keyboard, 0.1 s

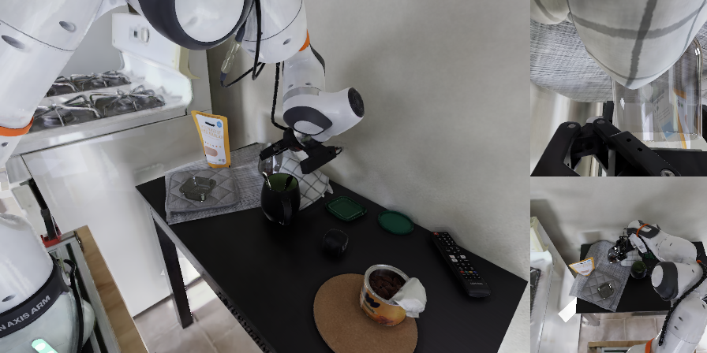R 19 418 796, -53 65 54, -72 0 -70, 78. Camera 507, 0 54 84, 100 0 0

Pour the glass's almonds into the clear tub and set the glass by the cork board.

> r3 x40
